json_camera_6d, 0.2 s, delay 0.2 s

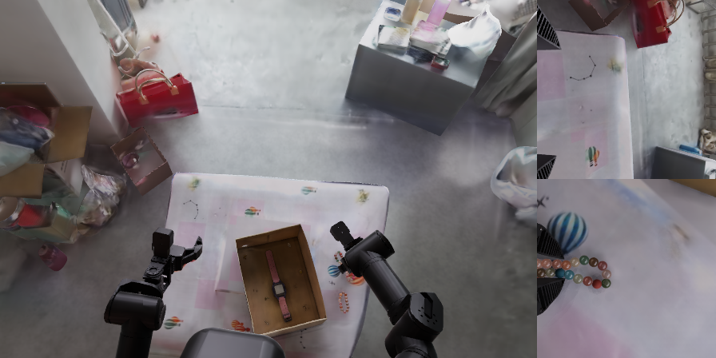R 271 305 1396, -7 38 92, 83 -49 26, 19. L -260 171 1251, 18 -44 88, 98 20 -10, 94. Camera 1401, 1 -45 -89
{"right": {"position": [0.271, 0.305, 1.396], "rotation": [-0.551, -0.787, 0.279, 0.832, -0.489, 0.263], "gripper": 0.019}, "left": {"position": [-0.260, 0.171, 1.251], "rotation": [0.127, -0.877, -0.463, 0.975, 0.195, -0.102], "gripper": 0.094}}

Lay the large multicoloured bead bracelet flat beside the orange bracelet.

{"right": {"position": [0.272, 0.308, 1.401], "rotation": [-0.546, -0.787, 0.289, 0.836, -0.486, 0.256], "gripper": 0.045}, "left": {"position": [-0.260, 0.171, 1.251], "rotation": [0.127, -0.877, -0.463, 0.975, 0.195, -0.102], "gripper": 0.094}}
